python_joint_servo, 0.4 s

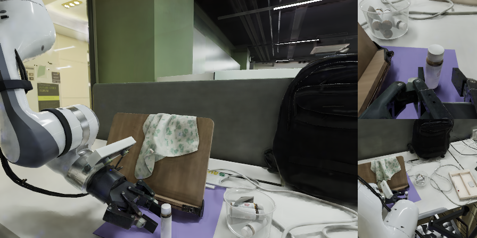R joints 50 43 -33 -141 -69 137 -10, 399 -117 48, 15 -89 -44, -99 -16 -2, 44. Camera 82 -327 316, 89 44 -12, 45 -89 1
arm.servo_j([0.874, 0.745, -0.585, -2.453, -1.208, 2.392, -0.168])
arm.gripper.move(0.044)

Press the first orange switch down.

arm.servo_j([0.880, 0.739, -0.593, -2.457, -1.209, 2.385, -0.177])
